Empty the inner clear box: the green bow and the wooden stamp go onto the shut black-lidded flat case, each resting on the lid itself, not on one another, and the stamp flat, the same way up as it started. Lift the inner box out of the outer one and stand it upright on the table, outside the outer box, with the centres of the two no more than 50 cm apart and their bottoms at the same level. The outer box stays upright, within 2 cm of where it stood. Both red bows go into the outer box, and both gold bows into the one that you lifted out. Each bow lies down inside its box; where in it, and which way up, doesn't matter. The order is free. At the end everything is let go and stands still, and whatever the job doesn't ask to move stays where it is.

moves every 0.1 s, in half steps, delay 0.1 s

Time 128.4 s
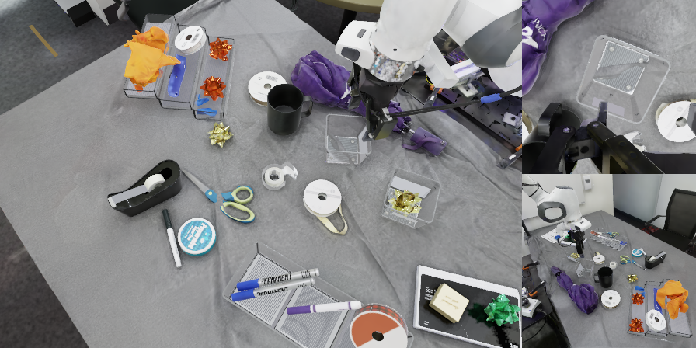C563 R548660363497600501524502403077e630519401

R417516559497504492500
R417518561497504492500
R417518559497504492500
R417518559497504492500
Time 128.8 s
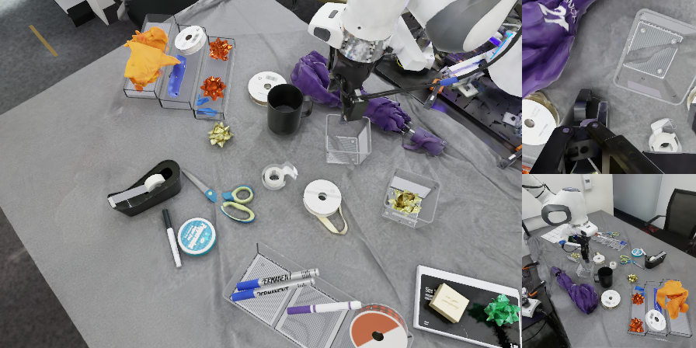C563 R537660373497600502520502402077e625521403

R417518559497504494500
R417518559497504494500
R417520561497504494500
R417520561497504492500
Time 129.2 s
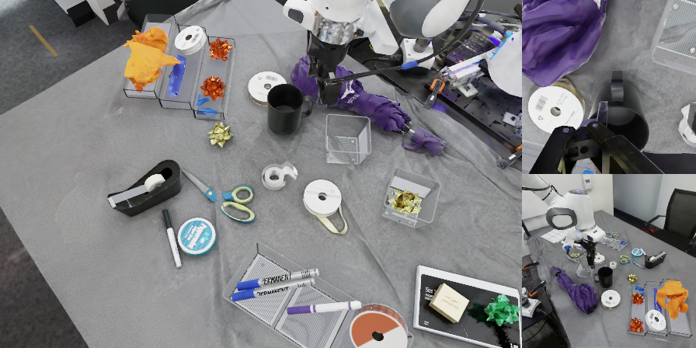C563 R527660383496600502516503401077e620524405

R416520563495504491500
R414520563495504491500
R414522563495504493504
R414522563495504493500
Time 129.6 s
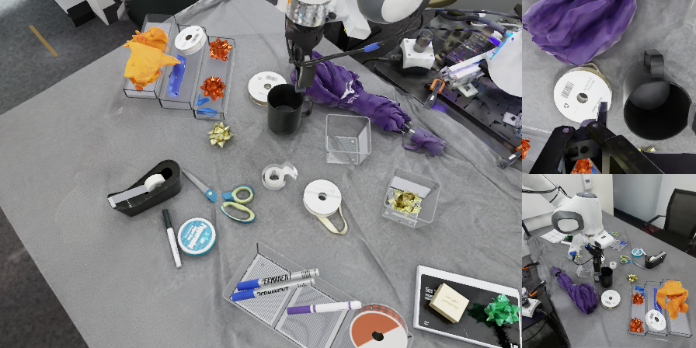C563 R517660393497600502512503401077e614527407

R414524563495504493500
R414524563495504493500
R414524563495504493500
R414526563495504493500
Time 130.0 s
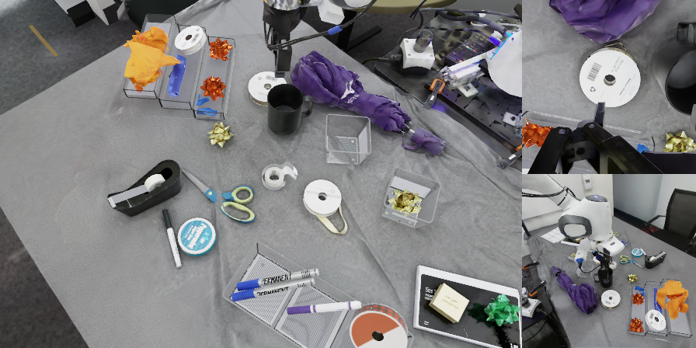C563 R507660404497600503508503400081e608531409

R414526565495504493500
R412526565495504493500
R412526567495504493500
R412528567495504493500
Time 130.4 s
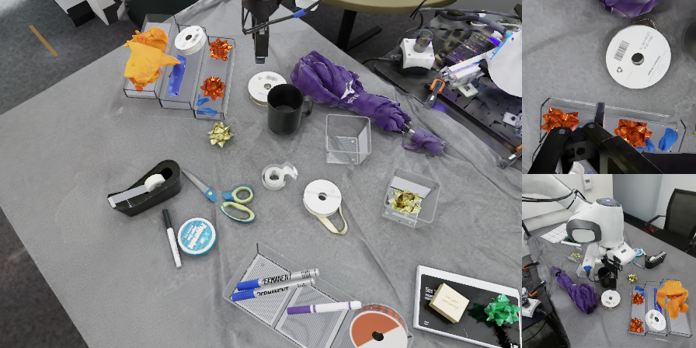C563 R496660414498600503504503400081e602537412

R412530567493504493500
R412534567492502495500
R412542567492502495505
R414552567492504495500
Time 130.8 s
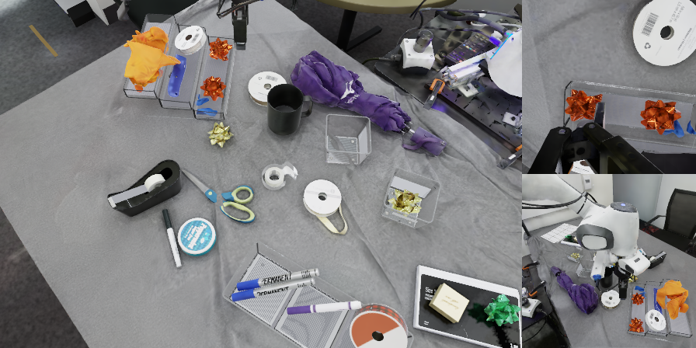C563 R486660424498600503500503400082e595544415

R419568561492504495505
R423582556492506495500
R443572538492502495500
R455578527492502495500
